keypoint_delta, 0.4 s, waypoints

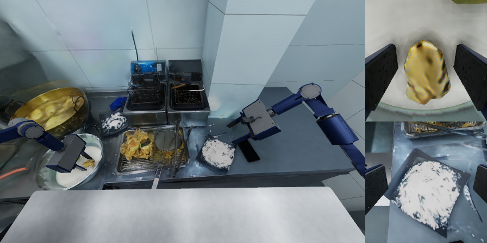R 240 496 339, -62 79 -2, -1 1 100, 86. L -526 663 258, 1 100 1, -1 -1 100, 56. Base. Head 0 50. Camera 713, 0 77 64, 100 0 0

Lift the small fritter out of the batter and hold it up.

R500500500500500500500500500 L500500500500500492500500508 B500500500 E500499
